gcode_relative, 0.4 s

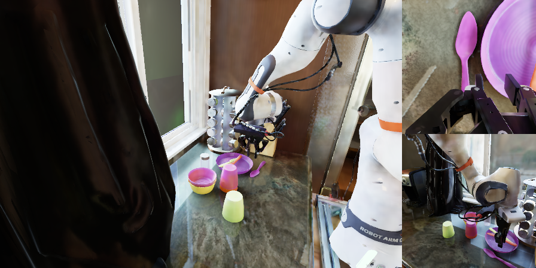R 374 -310 74, -4 -2 -100, 99 -15 -3, 33. Camera 234 544 534, 40 -83 -39, -90 -44 0

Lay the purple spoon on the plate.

G91 G1 X-18.1 Y-10.2 Z-22.4 A0.2 B-0.3 C-0.6 S32.6
